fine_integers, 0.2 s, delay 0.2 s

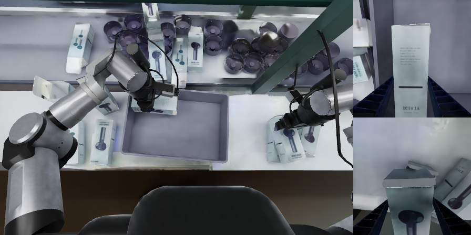R 328 -442 111, -1 0 -100, 17 -99 0, 81. L 433 77 106, -1 -27 -96, -99 11 -2, 61. Camera 167 11 884, 25 -3 -97, 0 -100 3
32842,-44179,11113,31282,2707,-120,8052,43274,7668,10638,19607,-21843,2873,6130

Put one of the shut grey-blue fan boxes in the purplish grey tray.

32941,-44219,11169,31276,2710,-99,6944,43157,7724,7433,19657,-21845,2724,7498
